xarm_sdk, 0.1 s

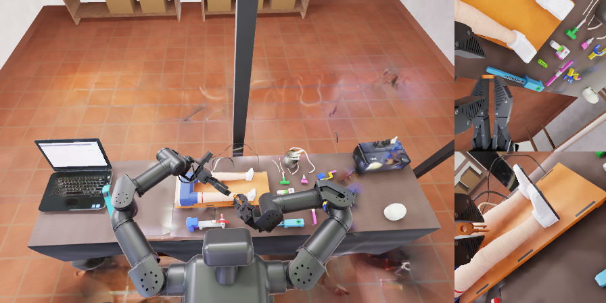R 376 -74 170, 71 20 -68, -62 62 -47, 18. L 406 -20 201, -35 -75 -56, -71 -18 68, 55. Camera -82 -1 1339, 53 -2 -84, -4 -100 0
right.set_servo_cartesian([375.6, -73.5, 170.0, -145.2, 34.3, -113.5])
right.set_gripper_position(141)
left.set_servo_cartesian([406.1, -20.2, 200.9, 129.2, -27.8, -45.7])
left.set_gripper_position(432)

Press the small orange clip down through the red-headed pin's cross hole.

right.set_servo_cartesian([375.7, -73.5, 170.1, -145.2, 34.3, -113.5])
right.set_gripper_position(38)
left.set_servo_cartesian([408.0, -20.3, 200.9, 129.1, -27.5, -45.6])
left.set_gripper_position(437)
